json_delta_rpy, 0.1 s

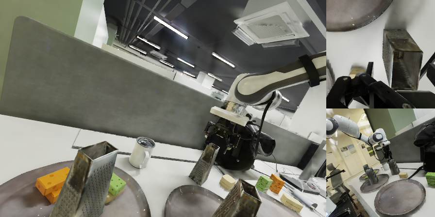R 693 1 173, -3 1 -100, 89 46 -2, 83. Camera 312 513 346, 88 -45 -16, -37 -86 36

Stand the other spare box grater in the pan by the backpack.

{"arm": {"position": {"x": 0.3, "y": 0.0, "z": -2.3}, "rotation": {"roll": 0.1, "pitch": -0.2, "yaw": -0.1}, "grip": 0.92}}
